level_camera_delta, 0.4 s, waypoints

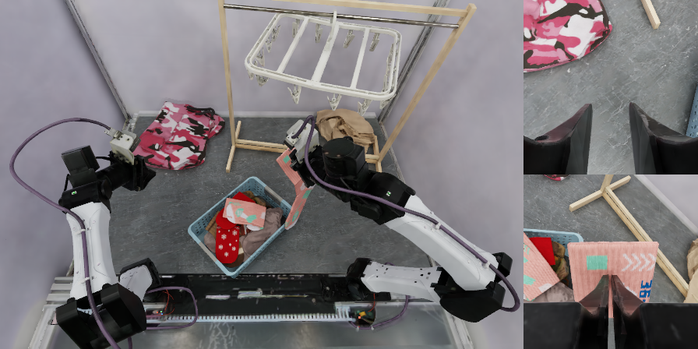R 95 547 426, -54 35 77, 70 -31 64, 2. L -316 654 467, 38 43 82, 91 -1 -42, 32. Camera 891, 2 82 57, 100 -2 0

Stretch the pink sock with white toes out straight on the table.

R463469531513490510498 L500500500500500500499
